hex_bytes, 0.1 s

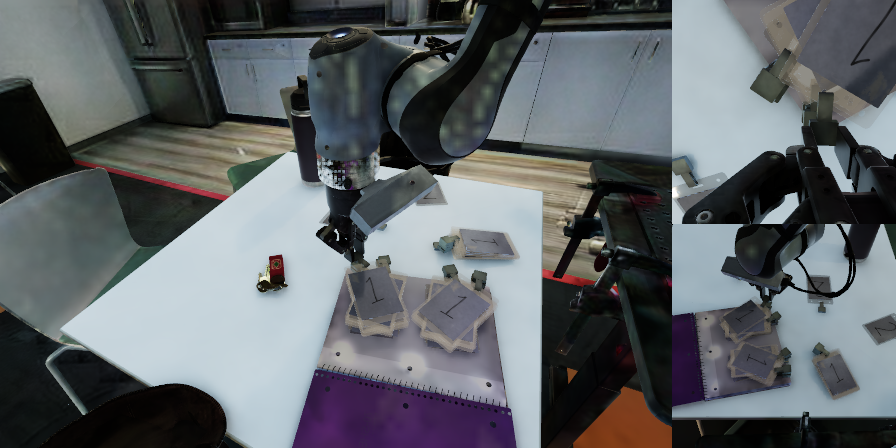R 4 399 435, 2 100 9, -76 7 -64, 20. Camera 467, -5 61 79, 100 7 0

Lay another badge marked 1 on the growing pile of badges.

8667457B67EC7B763DFFF
